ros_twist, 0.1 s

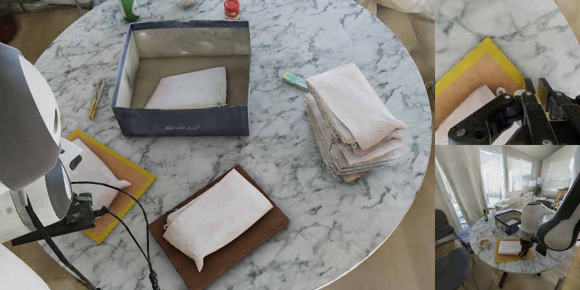R 350 212 28, -2 7 -100, -29 96 7, 14. Camera -10 -192 869, 55 10 -83, 5 -99 -9

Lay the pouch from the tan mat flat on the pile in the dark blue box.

twist: {linear: {x: 0.000, y: 0.000, z: 0.000}, angular: {x: 0.00, y: 0.00, z: 0.00}}
gripper: {position: 0.014}
